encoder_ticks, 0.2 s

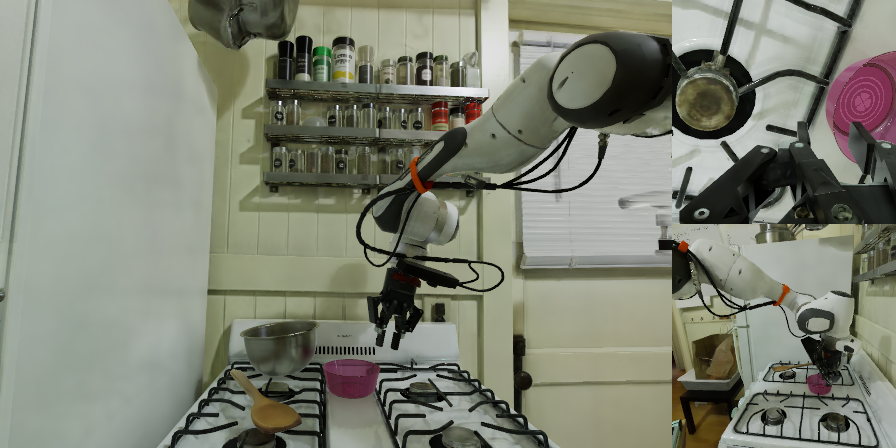R joints 0 25 -10 -97 22 121 -8, 671 -45 94, 5 25 -97, 23 94 26, 34. Camera 60 535 278, 81 -58 9, -58 -81 2
2047,2337,1936,946,2297,3425,1960,34

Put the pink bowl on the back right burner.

2045,2342,1938,951,2298,3424,1961,35
